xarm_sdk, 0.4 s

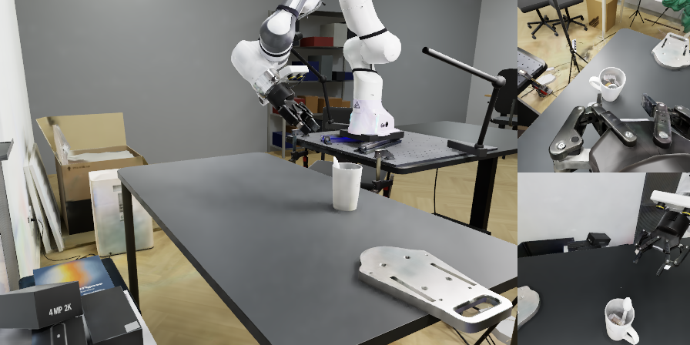R 500 263 226, -37 65 -66, 87 50 0, 71. Camera 1274 1206 417, -51 -82 -26, -85 53 0
arm.set_servo_cartesian([499.8, 263.0, 225.7, 179.7, -48.3, 120.2])
arm.set_gripper_position(684)

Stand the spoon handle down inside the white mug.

arm.set_servo_cartesian([496.1, 257.3, 231.2, 180.1, -45.8, 119.5])
arm.set_gripper_position(681)
